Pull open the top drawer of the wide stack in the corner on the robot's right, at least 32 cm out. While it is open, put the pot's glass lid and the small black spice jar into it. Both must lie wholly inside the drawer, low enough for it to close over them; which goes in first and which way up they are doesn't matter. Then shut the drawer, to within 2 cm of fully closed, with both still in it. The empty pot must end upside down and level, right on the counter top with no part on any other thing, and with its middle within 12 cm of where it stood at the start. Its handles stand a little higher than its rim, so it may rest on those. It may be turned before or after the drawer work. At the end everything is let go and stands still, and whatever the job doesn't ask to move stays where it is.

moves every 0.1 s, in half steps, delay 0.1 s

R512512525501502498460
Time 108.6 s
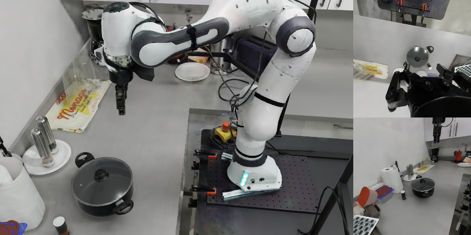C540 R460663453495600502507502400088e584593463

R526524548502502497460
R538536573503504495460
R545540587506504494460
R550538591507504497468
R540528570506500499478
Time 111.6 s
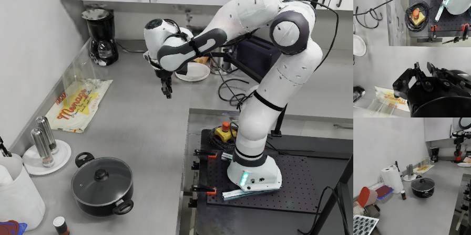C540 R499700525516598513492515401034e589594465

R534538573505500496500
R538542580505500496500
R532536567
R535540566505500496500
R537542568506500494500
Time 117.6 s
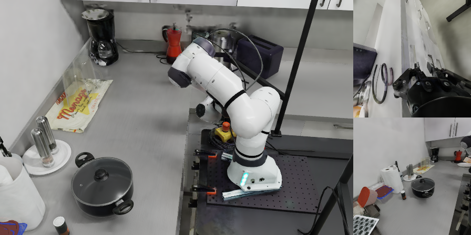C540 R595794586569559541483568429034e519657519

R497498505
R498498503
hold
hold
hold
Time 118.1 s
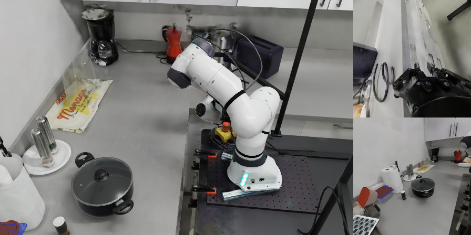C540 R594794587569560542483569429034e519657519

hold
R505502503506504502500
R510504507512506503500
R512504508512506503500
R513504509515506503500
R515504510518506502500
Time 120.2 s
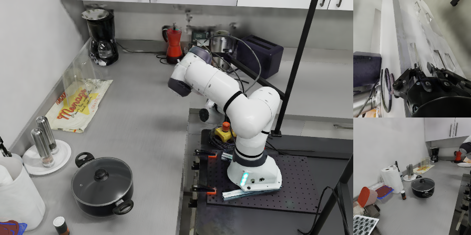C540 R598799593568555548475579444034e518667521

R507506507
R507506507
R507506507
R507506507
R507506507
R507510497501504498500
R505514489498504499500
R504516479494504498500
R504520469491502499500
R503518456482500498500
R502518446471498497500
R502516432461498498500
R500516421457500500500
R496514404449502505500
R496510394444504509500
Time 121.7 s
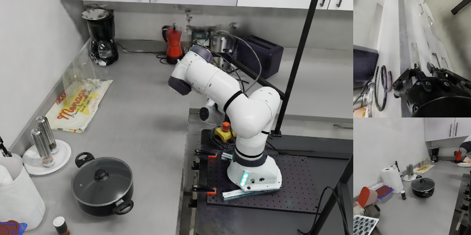C540 R599798590569558543483571431034e520664522

R494508386440504511500
R493506380438504514500
R492506377440506515500
R492504377441506516500
R491502379445506514500
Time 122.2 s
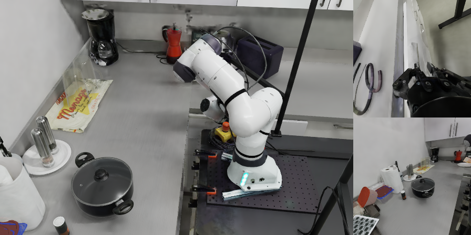C540 R598798579566571525484546413034e528653525

R492500382451506513500
R493500395461506508500
R494498407468504505500
R484476434473502501500
R474450459476498501500
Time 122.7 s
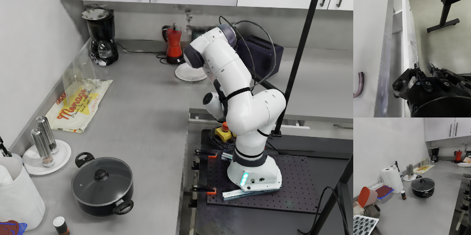C540 R597798568562577511483527405034e539642528

R443430489477496506516
R416412511478494512516
R407410520480494516512
R410416524482494517500
R416422529485494516500
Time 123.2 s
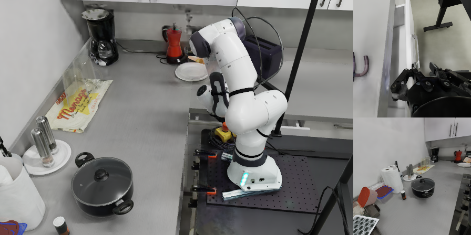C540 R582790571556582506486516402049e545631526

R421432525485496516500
R423444519485496516500
R423450519483496515500
R420458516485496516500
R417462517485496519500
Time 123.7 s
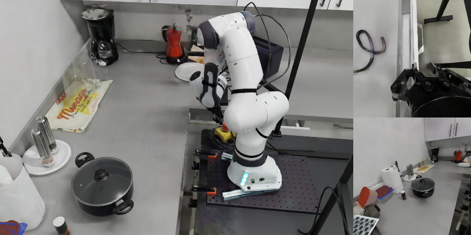C540 R565782578546589503488510401049e551623522

R415468516487496520500
R416474514487498520500
R415480513488498521500
R419486511488498521500
R442488505490498515500
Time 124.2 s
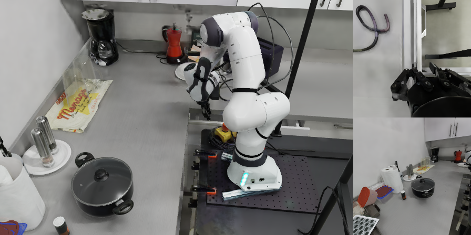C540 R548779583533594502489506401049e554622522

R450492503490498515500
R457496500491500513500
R457500500491500513500
R461502501492500512500
R465504498492498512500
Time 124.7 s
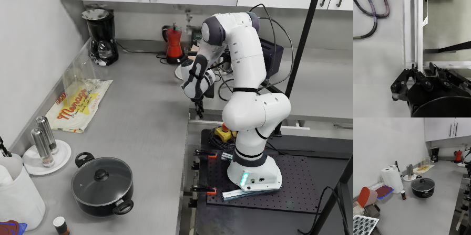C540 R539778585526597501489504401049e555623523

R472504498493498510500
R475502498493498510500
R475502498493498510500
R474502500493498510500
R474502500493498510500
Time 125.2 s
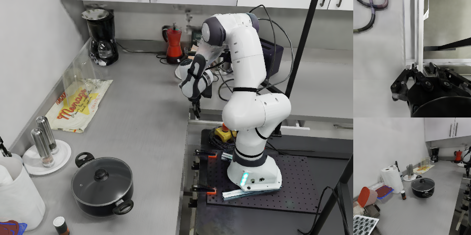C540 R535779586523597500489503401049e555623524

R478502497493498510500
R483500496494498508500
R489500495496498507500
R492498494494500506500
R493498493494500506500
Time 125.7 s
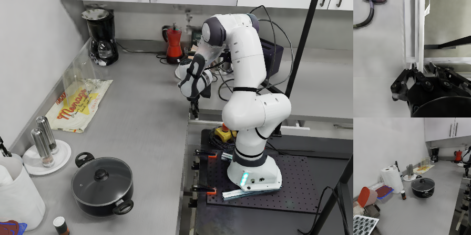C540 R534779586521598500489503401049e556624525

R493498493494498506500
R496498495495498504500
R498498496
hold
hold
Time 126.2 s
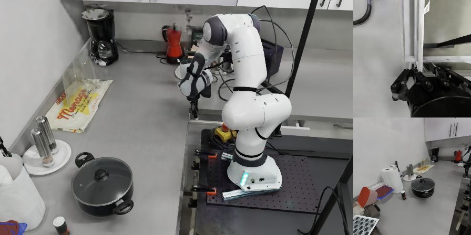C540 R533779586518598498489500401049e556624525

hold
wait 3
R503522499
R502546501
R501570503
R500586507
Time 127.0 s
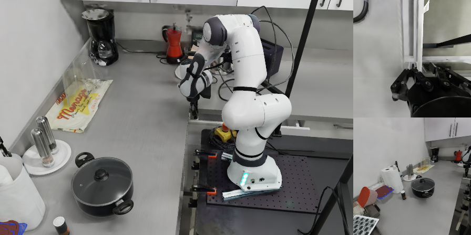C540 R533782584518598496489498401049e556627527

R498580513
R497568515506500499500
R495544516508500498500
R493524517508500498500
R495510516508500498500
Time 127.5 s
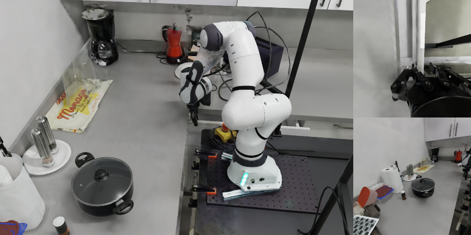C540 R533793584518598494489496401049e554634531

R496504514508500498500
R499502512508500498500
R501504510508500498500
R500504507506500499460
R499504502504500501460
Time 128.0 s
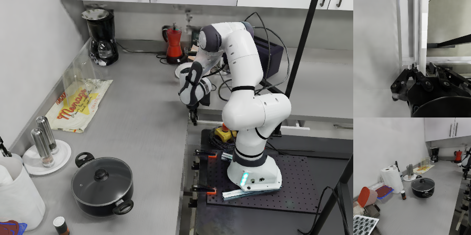C540 R532793586519598497489499401046e553635531

R500502500502500501460
R502500501500500500464
R503500499500500500474
R502498501500500500482
R502498501500500500482
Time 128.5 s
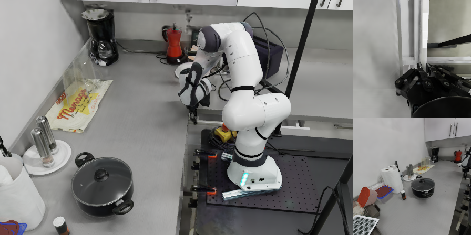C540 R532794586519598498489500401019e552635531

R502498501500500500482
R502498501
R502498501
R500498500
R502498501
R499498476
R496498452
R494498422
R490498392
R490498381
R488498365494500498490
R487498357494500498490
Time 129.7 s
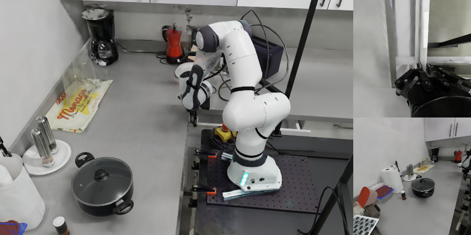C540 R531794578518598501489503401019e549632528

R488498362494500498490
R486498361494500498490
R488498362494500498490
R487498371
R487498371
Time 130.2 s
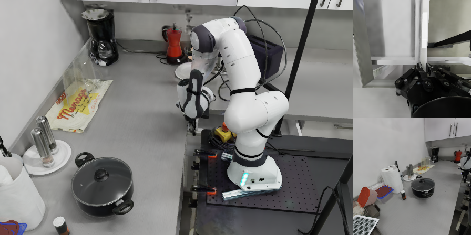C540 R529794559519598500489502401019e543628522

R487498371
R488498377
R488498377
R488498380
R489498390
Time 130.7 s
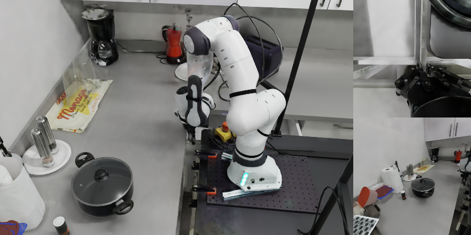C540 R528794542519598500489502401019e536626515

R492498413
R492498425
R493498438
R495498446
R496496452
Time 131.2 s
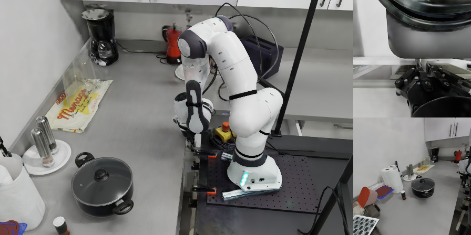C540 R526794530519598499489501401019e531625510

R495496456
R497496462
R497496465
R497496465
R497496462
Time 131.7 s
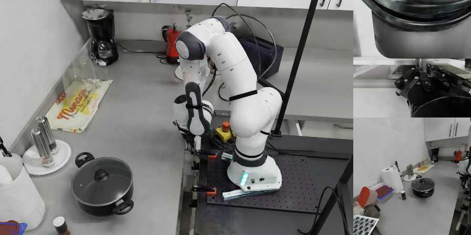C540 R526794527519598499489501401019e529625508

R497496462
R497496465
R498496470
R498496474
R499496480
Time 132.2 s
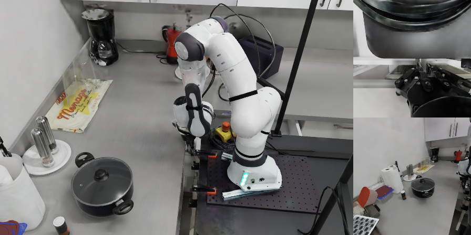C540 R526794524519598499489501401019e527625507

R498496482
R499496483
R498496484
R499496487
R500496493
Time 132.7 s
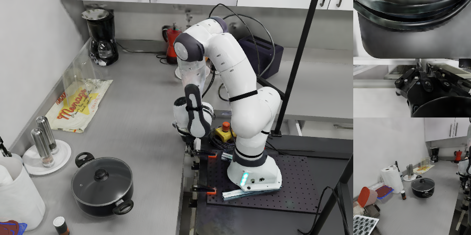C540 R526794522519598498489500401019e527625506

R499496497
hold
R501496503
R501496506
R501496506
R501496506500500500526
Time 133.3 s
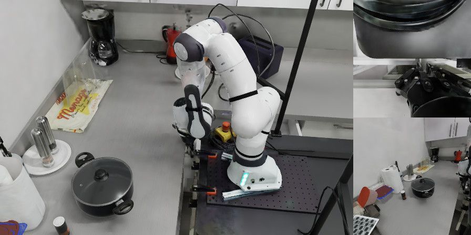C540 R525794521519598498489500401019e527624505

R501496506500500500526
R501496506500500500525
R503500507500500500517
R503504509500500500508
R504506508
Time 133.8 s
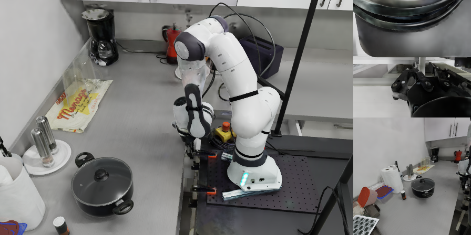C540 R525793521518598498490500401044e527623505

R503508507
R501508503
R499508502
R499508502
R499508502
R499508502
R496480502
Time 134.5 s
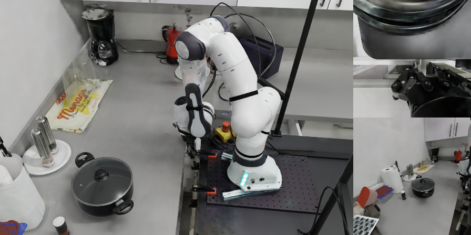C540 R526793522519598498489500401044e529622505

R492450502
R486404503
R483364503
R477336492498506499534
R473322480498512496534
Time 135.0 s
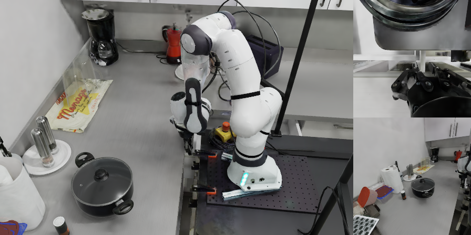C540 R521782523520598497489499401047e536615501

R487362477499508497531
R475374462497514493522
R465384448495520489513
R445382438492526487500
R430376439493528486500
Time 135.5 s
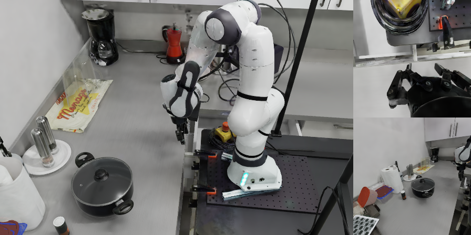C540 R513759516525596491478496402078e552600487

R422374441494530484500
R415374439494532484500
R410382436494534484500
R407390434494536484500
R411412439494532484500
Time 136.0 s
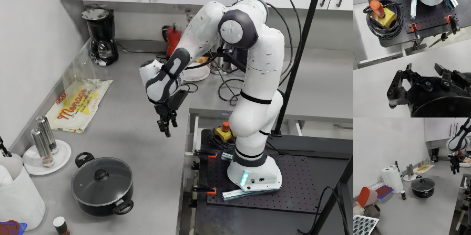C540 R497737505531593480461493408078e556596477

R417432445496530485500
R422446451496528485500
R444470465496522488500
R439480465496520488500
R433484460494520487500
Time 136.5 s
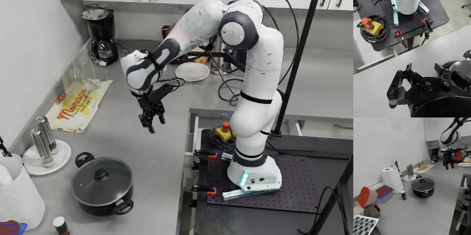C540 R484726496533590472448493415078e553597476

R422482451494522487500
R436486463496518488500
R433492460496518488500
R429494458497520486500
R418496453497522486500
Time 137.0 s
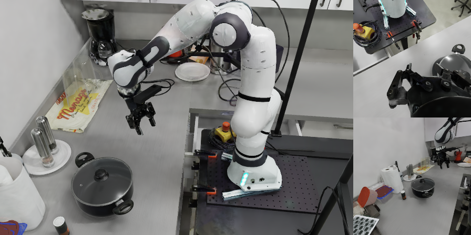C540 R473723488535587466440493420078e546600479

R433498463498518489500
R432504462498516489500
R428508460496518488500
R418510453497520486500
R433510463499516487500
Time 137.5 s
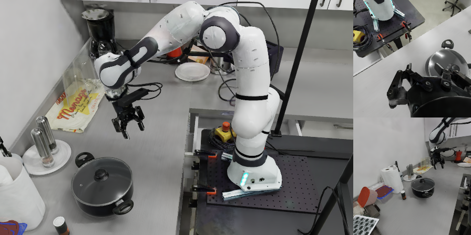C540 R460723480535585460433493426078e538605483

R430512461499516487500
R427512459499518487500
R417512452497520486500
R434510461498516489500
R430512461498514489500
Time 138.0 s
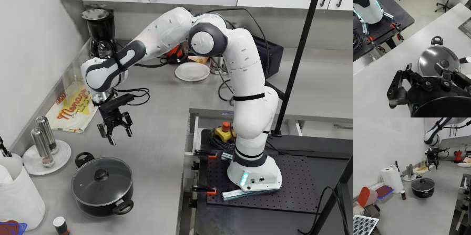C540 R448724472535582455427494432078e529612485

R427514459499516487500
R420512454497518486500
R434512461499516487500
R438514466499514487500
R447514472501514488500
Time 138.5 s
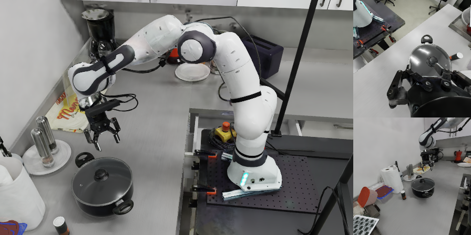C540 R436726465535579450422495437078e520619486

R450510474501512488500
R456510476501512491500
R462508477501510491500
R472508481501508491500
R475508483501508491500
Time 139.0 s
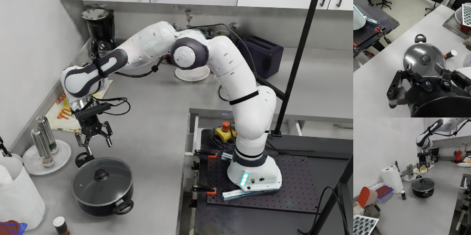C540 R429727462535578448420496441078e515625486

R477508485503508492500
R478508486503508492500
R479508484503508492500
R481506485503508492500
R486506488503506492500
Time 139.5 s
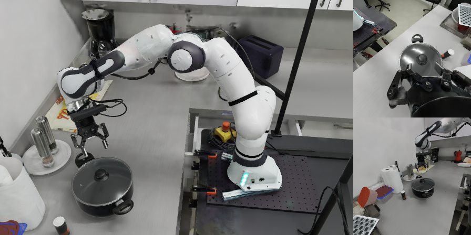C540 R426727460534577446418496442078e513628486

R491506492503504492500
R494506494504504493500
R496506495504504493500
R499506494504504493500
R499506494504504493500
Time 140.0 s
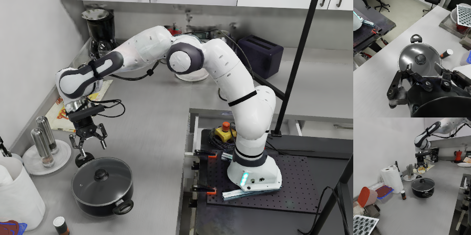C540 R425727459535576446418497443078e512629486

R498506496504504493500
R498506499505502496500
R501506503
R501504506
R501500506
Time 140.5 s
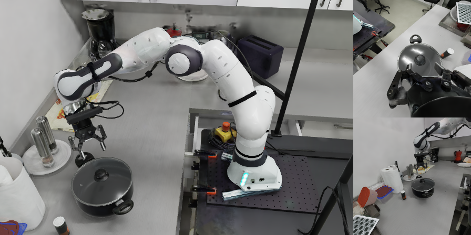C540 R425728458536576446417500444078e511630485

R501500506
hold
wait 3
R509516487
R515534474
R521550461
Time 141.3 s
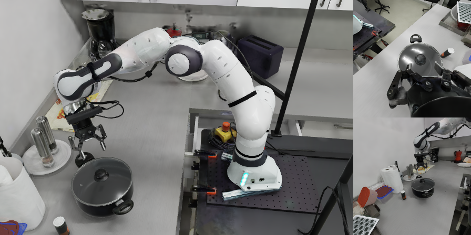C540 R425728458537576447417501444078e511630485

R520558458
R519556460
R512540474
R509532479499504504500
R507526483498504506500
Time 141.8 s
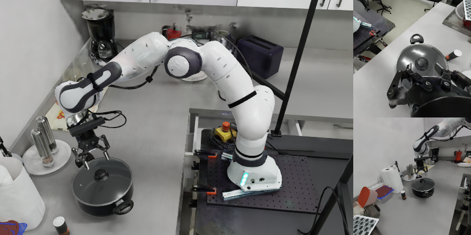C540 R429737452539576448418503443078e510631483

R507524483498504506500
R506524480498504506500
R506520480498504506500
R504518479497504505500
R504516479497504505500
